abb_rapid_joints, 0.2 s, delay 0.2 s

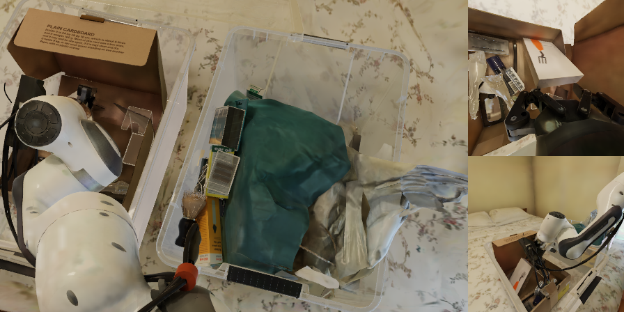R joints 50 43 -7 -93 -7 160 143, 575 551 63, 38 22 -90, 92 -4 38, 82. Camera 267 132 958, 32 8 -94, 25 -97 0
MoveAbsJ [50.5,42.7,-7.0,-93.2,-6.8,160.4,143.0], vmax, fine, tool0;
g_MoveTo 81.9;

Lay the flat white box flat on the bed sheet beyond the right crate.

MoveAbsJ [49.5,40.9,-6.8,-95.5,-6.5,162.4,142.3], vmax, fine, tool0;
g_MoveTo 82.3;
